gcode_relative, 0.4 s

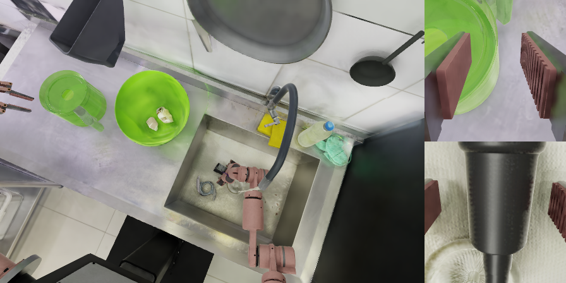R 463 -152 29, 3 17 -99, 98 -17 0, 64. L 382 510 478, 20 -57 -79, -94 -33 1, 31. Camera 357 -134 1175, 19 8 -98, 38 -92 0

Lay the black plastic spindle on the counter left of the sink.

T1 G91 G1 X-0.3 Y0.9 Z-8.7 A0.0 B-0.2 C-0.2 S10.6
T2 G91 G1 X0.0 Y0.0 Z0.0 A0.0 B0.0 C0.0 S32.6
